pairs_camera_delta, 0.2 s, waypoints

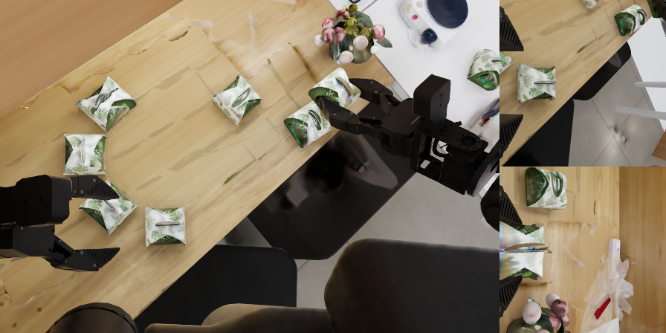R 160 -130 828, -65 -46 60, 72 -61 32, 55. L -200 82 650, 45 12 89, 6 98 -17, 69. Camera 841, 27 -18 -95

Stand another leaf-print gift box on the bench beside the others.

R: position x=-35 y=-1 z=-10 rotation rx=+1.9 ry=-1.4 rz=-5.6 grip=-5 | L: position x=+0 y=+0 z=+0 rotation rx=+0.1 ry=+0.0 rz=+0.0 grip=+1
